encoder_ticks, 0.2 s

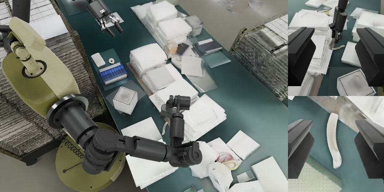R joints -38 49 31 -88 59 83 17, 459 -355 100, 16 7 -98, 37 -93 0, 39. L joints -59 91 106 -98 -69 -90 -49, 457 92 538, -1 -90 -43, -100 0 1, 40. Camera -12 -624 1235, 36 38 -85, 73 -69 0
1612,2608,2399,1048,2717,2988,2241,39,1374,3078,3256,935,1265,1023,1494,40

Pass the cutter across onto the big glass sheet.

1549,2614,2384,1086,2684,2904,2195,42,1374,3078,3256,935,1265,1023,1494,43
